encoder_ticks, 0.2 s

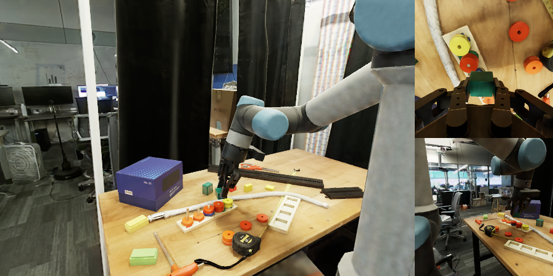R joints -201 -90 119 -120 -72 92, 492 38 102, 12 29 -95, -92 39 0, 32. Camera 6 459 441, 78 -58 -25, -60 -80 -1
-238,1026,3403,682,1232,3096,32

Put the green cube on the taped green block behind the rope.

-213,1205,3187,713,1231,3122,0
